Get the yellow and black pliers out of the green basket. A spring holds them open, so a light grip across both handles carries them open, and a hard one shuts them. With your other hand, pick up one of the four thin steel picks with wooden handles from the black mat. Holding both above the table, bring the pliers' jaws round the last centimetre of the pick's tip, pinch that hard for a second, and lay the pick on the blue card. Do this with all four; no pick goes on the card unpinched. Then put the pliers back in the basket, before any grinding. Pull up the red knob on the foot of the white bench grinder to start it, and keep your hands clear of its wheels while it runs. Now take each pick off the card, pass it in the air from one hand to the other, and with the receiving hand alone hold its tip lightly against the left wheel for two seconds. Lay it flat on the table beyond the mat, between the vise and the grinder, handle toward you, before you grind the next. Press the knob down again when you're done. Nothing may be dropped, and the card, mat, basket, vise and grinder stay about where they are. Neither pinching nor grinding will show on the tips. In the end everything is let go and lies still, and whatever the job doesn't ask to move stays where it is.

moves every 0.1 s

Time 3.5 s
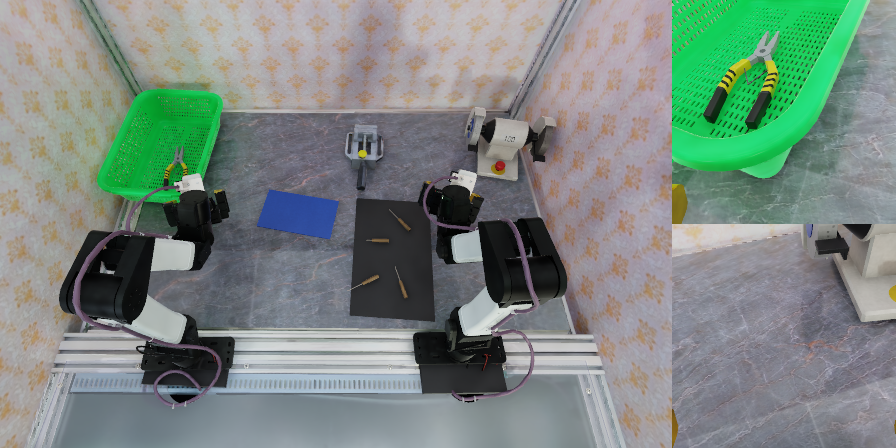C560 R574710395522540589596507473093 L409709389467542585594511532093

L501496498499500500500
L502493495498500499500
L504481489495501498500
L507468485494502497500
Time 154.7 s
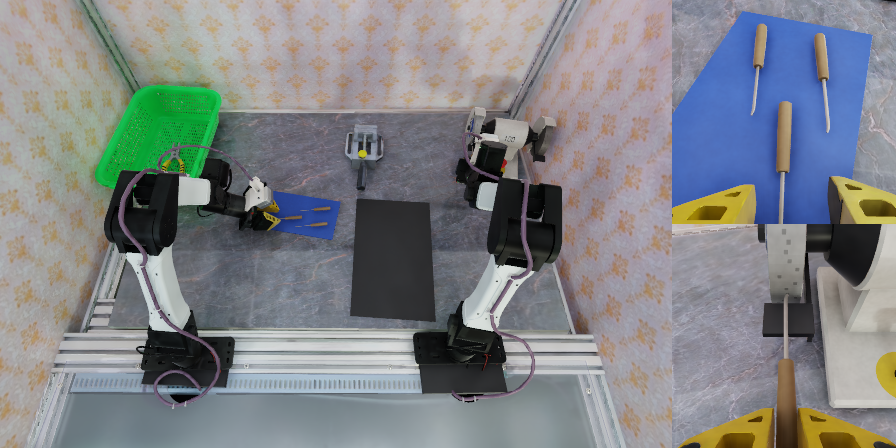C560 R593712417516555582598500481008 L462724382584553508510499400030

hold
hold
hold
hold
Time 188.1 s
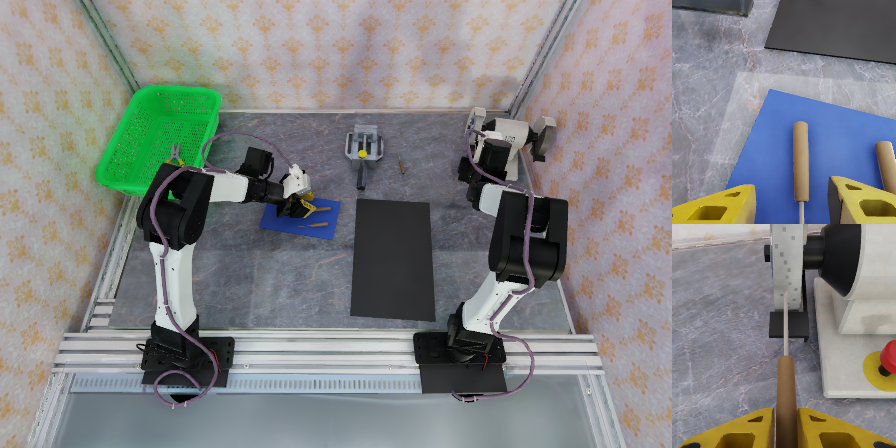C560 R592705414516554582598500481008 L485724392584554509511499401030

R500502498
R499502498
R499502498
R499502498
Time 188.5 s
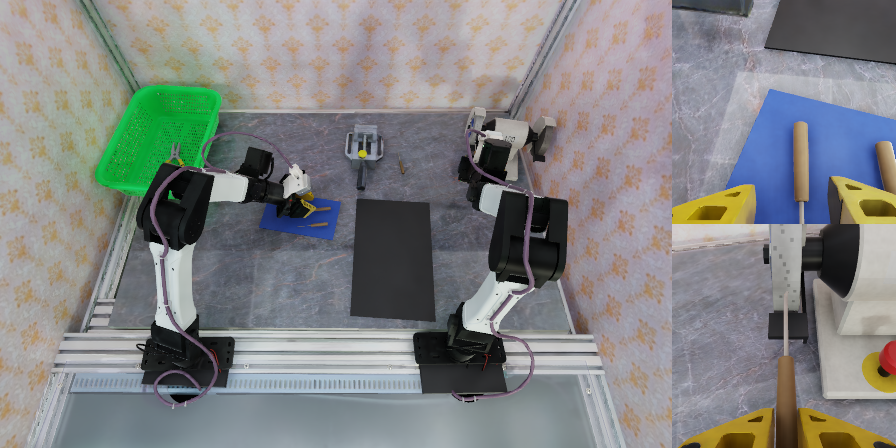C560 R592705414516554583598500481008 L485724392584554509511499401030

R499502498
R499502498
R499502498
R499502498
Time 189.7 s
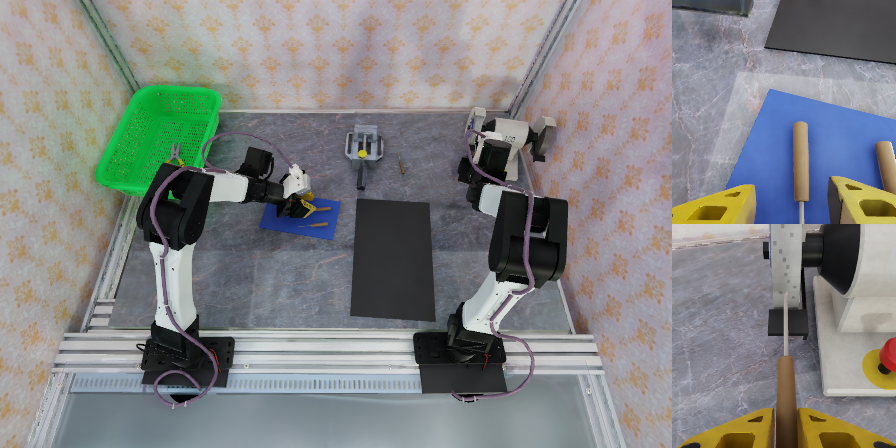C560 R592705413516554582598500481008 L485724392584554509511499401030

hold
hold
hold
hold
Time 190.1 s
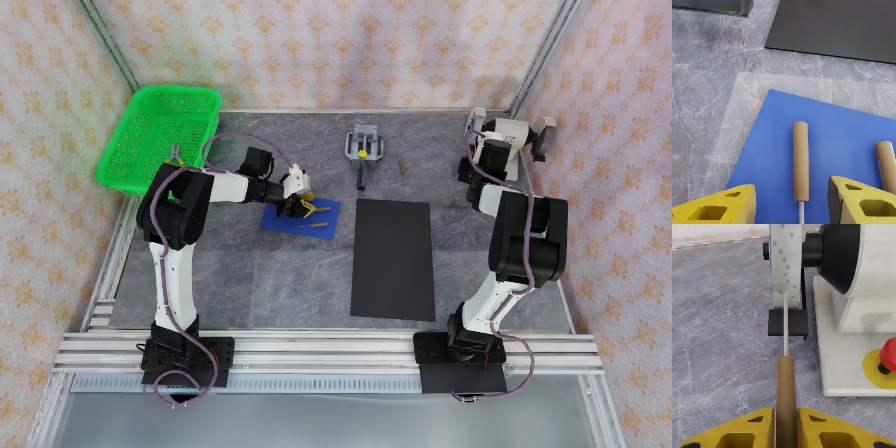C560 R592705413516554582598500481008 L485724392584554509511499401030

hold
hold
hold
hold
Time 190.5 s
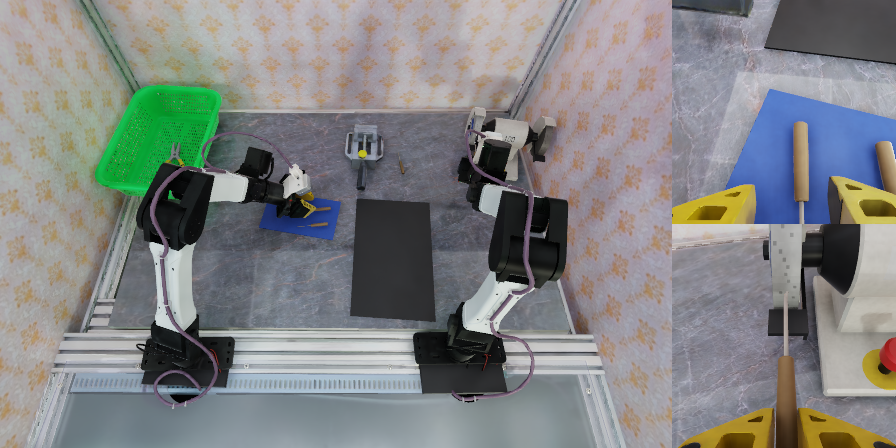C560 R592705413516554582598500481008 L485724392584554509511499401030

hold
hold
hold
hold
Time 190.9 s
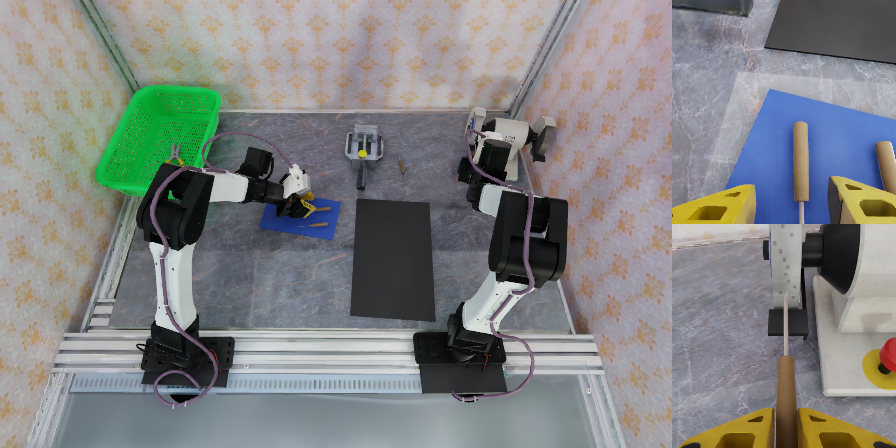C560 R592705413516554582598500481008 L485724392584554509511499401030

hold
hold
hold
hold
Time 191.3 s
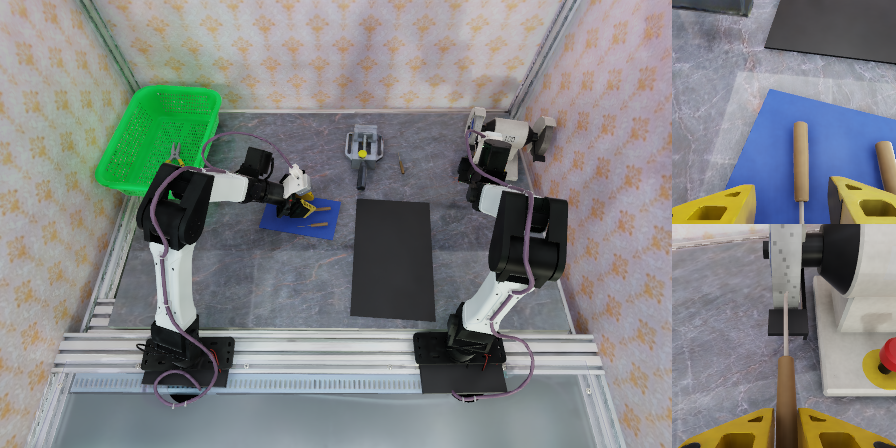C560 R592705413516554582598500481008 L485724392584554509511499401030

hold
hold
hold
R501504500499500500493
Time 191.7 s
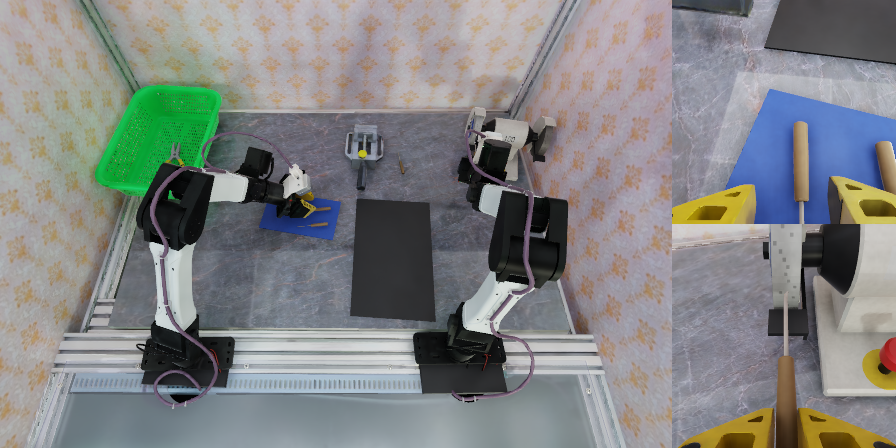C560 R592705413516554582598500481008 L485724392584554509511499401030

R501509502
R501514503498500500493
R501519504
R502518505498500500493
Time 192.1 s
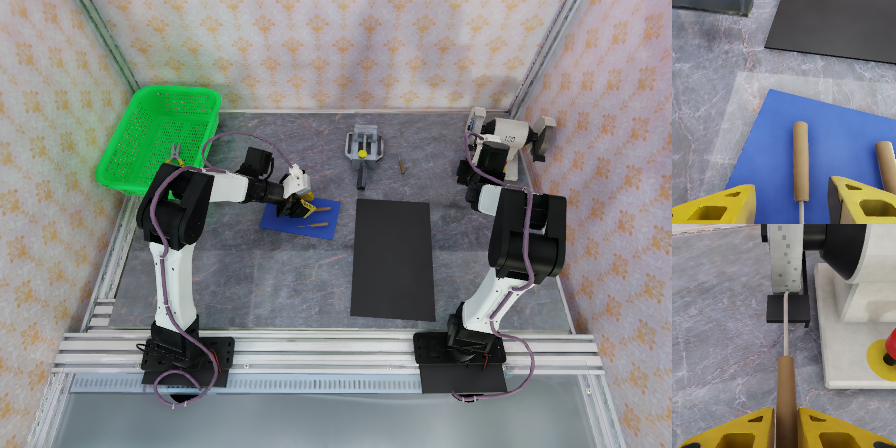C560 R592709413516557580598500481008 L485724392584554509511499401030

R502514506
R502507506
R502502506
R502501506
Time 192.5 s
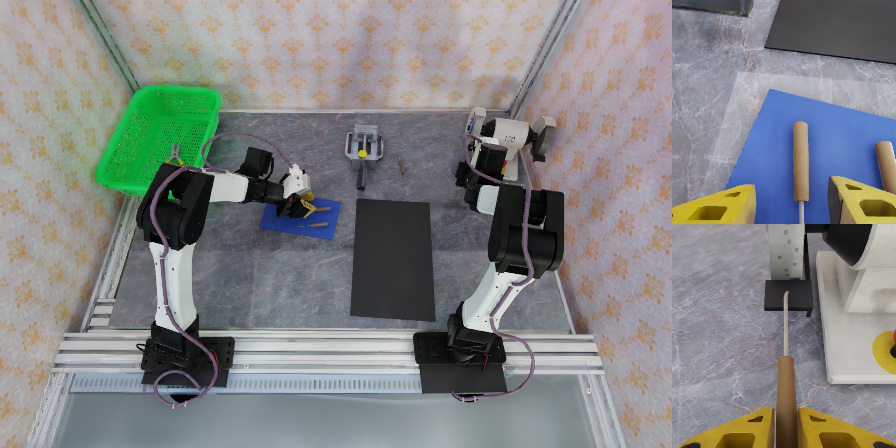C560 R592711413516558580598500481008 L485724392584554509511499401030

R502501506
R502501506
R502500507
R502501507
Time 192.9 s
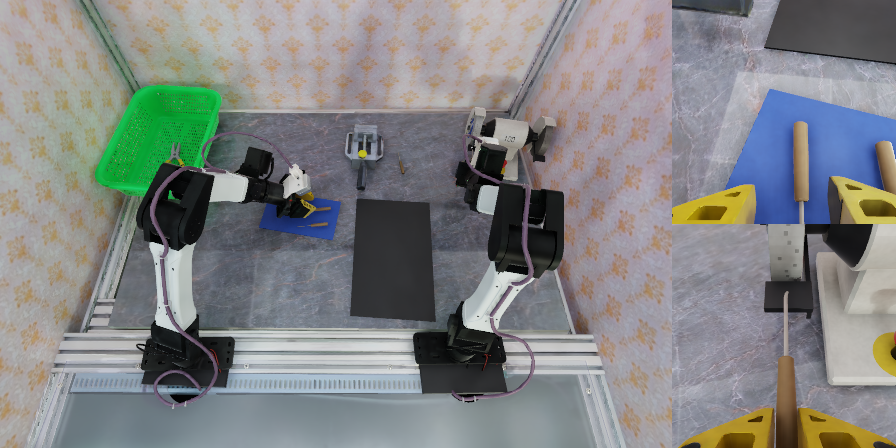C560 R592712414516558580598500481008 L485724392584554509511499401030

R502500508
R502500509
R502500509
R502500510
